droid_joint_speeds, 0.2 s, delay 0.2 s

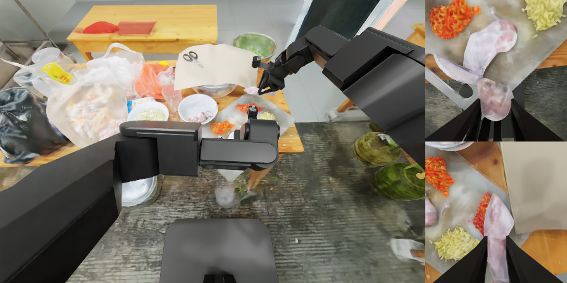R joints -68 14 57 -20 -16 72 22, 715 -164 104, 9 42 -90, 98 -18 1, 23. L joints 48 3 -92 90 34 89 -89, 463 -84 86, 25 -1 -97, -8 -100 0, 36. Torso joints 55. Base. Camera 219 26 557, 50 0 -87, 0 -100 0

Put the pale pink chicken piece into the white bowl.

[0.00, -0.02, 0.00, 0.00, 0.00, 0.01, -0.01, 0.86, 0.01, 0.00, -0.01, 0.01, 0.00, 0.00, 0.00, 0.69, 0.000, 0.000, 0.000, 0.00]
